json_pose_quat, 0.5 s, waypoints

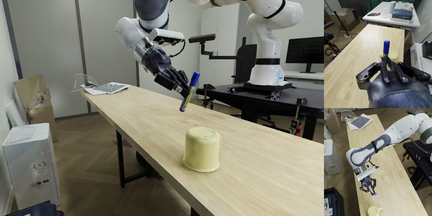R 682 108 169, -21 77 -60, 97 26 -1, 17. Camera 1060 501 266, -57 -78 -26, -81 59 0
{"arm": {"position": [0.682, 0.108, 0.169], "rotation": [0.358, -0.545, -0.709, -0.268], "gripper": 0.017}}

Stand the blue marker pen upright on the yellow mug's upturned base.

{"arm": {"position": [0.703, 0.167, 0.185], "rotation": [0.382, -0.611, -0.556, -0.414], "gripper": 0.000}}
